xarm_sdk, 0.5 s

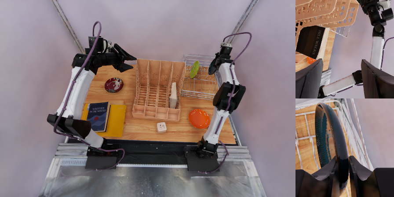R 600 -501 180, 74 -41 -53, -38 -91 18, 12. L 381 111 400, 60 -64 -47, 21 -44 87, 46. Camera -108 12 855, 51 2 -86, 2 -100 -1
right.set_servo_cartesian([599.6, -501.1, 180.2, 161.7, -55.9, -7.2])
right.set_gripper_position(118)
left.set_servo_cartesian([380.5, 110.8, 399.9, 118.3, -7.4, 39.1])
left.set_gripper_position(458)

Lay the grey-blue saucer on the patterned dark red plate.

right.set_servo_cartesian([592.5, -506.2, 235.2, 156.8, -60.8, -3.2])
right.set_gripper_position(0)
left.set_servo_cartesian([381.3, 111.7, 396.0, 119.0, -7.2, 39.2])
left.set_gripper_position(465)
